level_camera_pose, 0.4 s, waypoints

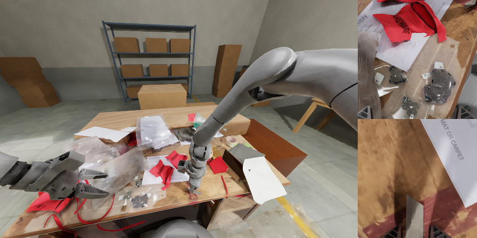R 83 665 301, -1 100 0, 38 0 92, 24. L -322 477 234, 44 85 30, 57 0 -82, 83. Base. Camera 680, 0 52 85, 100 0 0
R521666325499600500538500592024 L419619309544585530557500418083 B500500500

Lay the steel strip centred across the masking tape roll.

R521666325500600500539501592020 L419619309544585531557501418084
